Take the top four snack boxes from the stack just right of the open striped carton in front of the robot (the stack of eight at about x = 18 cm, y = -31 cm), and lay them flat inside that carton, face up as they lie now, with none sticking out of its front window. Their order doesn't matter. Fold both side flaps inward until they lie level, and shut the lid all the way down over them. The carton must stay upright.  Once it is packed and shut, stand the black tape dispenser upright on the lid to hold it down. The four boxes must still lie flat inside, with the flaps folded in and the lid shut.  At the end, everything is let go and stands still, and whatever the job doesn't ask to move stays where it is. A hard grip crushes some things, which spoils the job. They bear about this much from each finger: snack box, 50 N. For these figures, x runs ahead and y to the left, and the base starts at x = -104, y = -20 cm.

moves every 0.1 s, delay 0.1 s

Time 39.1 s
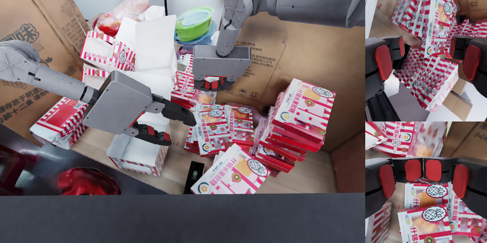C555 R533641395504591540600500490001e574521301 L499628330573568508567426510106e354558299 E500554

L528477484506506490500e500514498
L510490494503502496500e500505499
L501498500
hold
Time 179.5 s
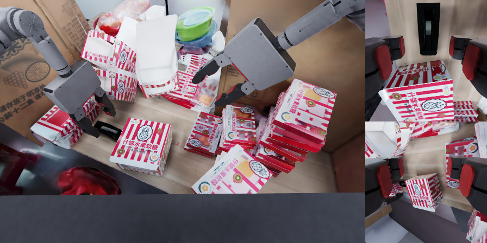C555 R524623373450582528571557459106e617502291 L403670366503600500544499590106e371560306 E500554

L498504501
hold
hold
hold
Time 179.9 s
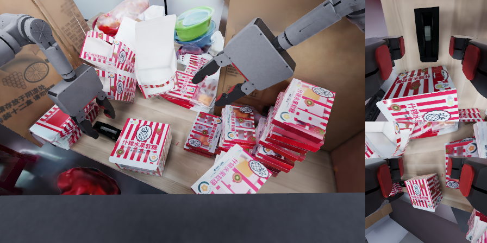C555 R524623373450582528571557459106e617502291 L401673367500600499546500589106e373562306 E500554

hold
L499505501500499500500
L498511502500497500500
L499513503500496500500
L499514501500496500500
L499514501
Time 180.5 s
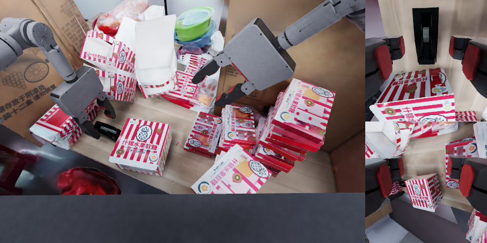C555 R524623373450582528571557459106e617502291 L401676368501600500542500591106e374564306 E500554

L499514500
L499513500
L500511500500499500500
L500509500
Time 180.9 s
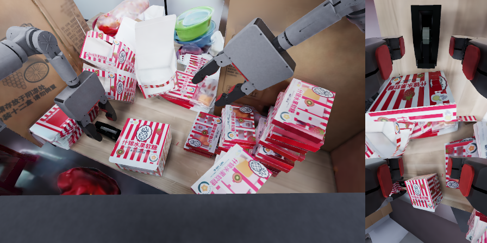C555 R524623373450582528571557459106e617502291 L401681368501600500540499592106e374567306 E500554

L500508500
L500508500
L500508500
L500507500
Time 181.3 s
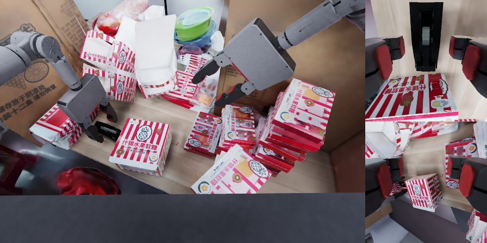C555 R524623373450582528571557459106e617502291 L401685368501600500539499592106e374568306 E500554

L500506500
L500506500
L500505500
L500504500
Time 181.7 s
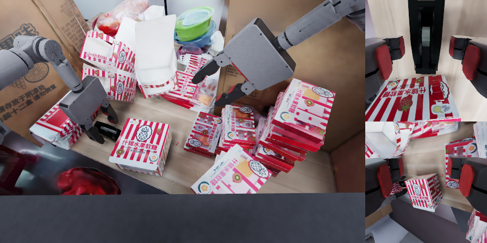C555 R524623373450582528571557459106e617502291 L401688368501600500539499592106e375570306 E500554

L500504500
L500503500
L500503500
L500503500
